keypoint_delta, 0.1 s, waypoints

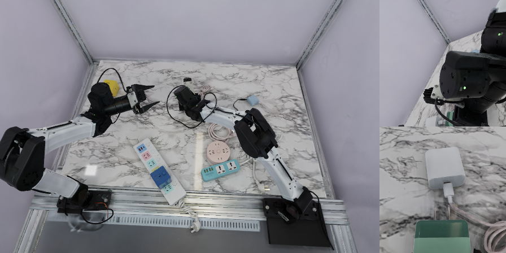R -14 834 604, -9 61 79, 99 0 12, 41. L -141 637 474, 91 9 40, 30 52 -80, 58. Camera 872, -1 88 47, 100 1 0

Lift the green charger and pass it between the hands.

R499439475526502499445502493 L508508494503502485511481484
